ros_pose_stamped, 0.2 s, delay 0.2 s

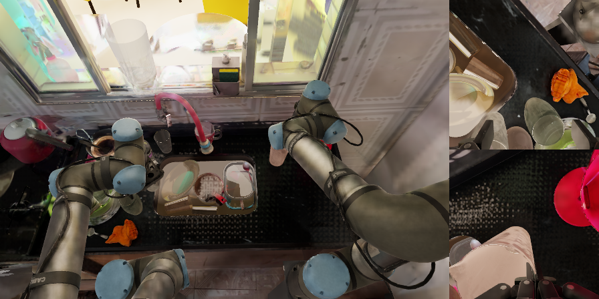R 485 -286 276, 2 7 -100, -41 -91 -7, 3. L 292 270 316, -12 12 -98, -70 70 17, 88. Camera -115 -31 1179, 55 1 -84, -2 -100 -2
right_pose: {position: {x: 0.4853, y: -0.2862, z: 0.2763}, orientation: {x: -0.977, y: 0.208, z: -0.003, w: 0.037}}
right_gripper: {position: 0.0031}
left_pose: {position: {x: 0.2918, y: 0.2701, z: 0.3164}, orientation: {x: 0.381, y: -0.920, z: -0.080, w: 0.033}}
left_gripper: {position: 0.0876}

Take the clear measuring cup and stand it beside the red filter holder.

right_pose: {position: {x: 0.4857, y: -0.2943, z: 0.2713}, orientation: {x: -0.976, y: 0.214, z: 0.001, w: 0.031}}
right_gripper: {position: 0.0002}
left_pose: {position: {x: 0.2921, y: 0.2702, z: 0.3167}, orientation: {x: 0.381, y: -0.920, z: -0.080, w: 0.034}}
